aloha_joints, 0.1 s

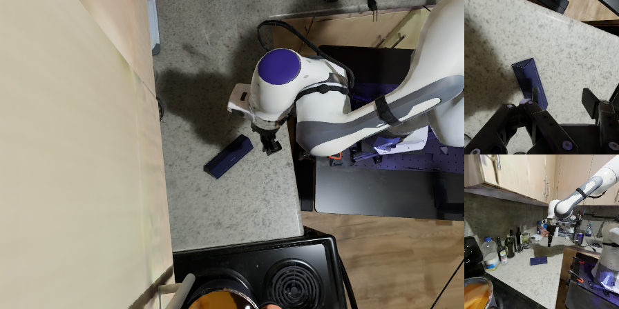R joints 16 -16 -6 -151 10 136 -25, 406 101 214, -1 15 -99, -45 88 14, 59. Camera 474 272 1036, 1 -15 -99, -100 -5 0
[0.274, -0.277, -0.099, -2.631, 0.174, 2.371, -0.428, 0.68]

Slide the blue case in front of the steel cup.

[0.294, -0.071, -0.082, -2.519, 0.120, 2.454, -0.493, 0.68]
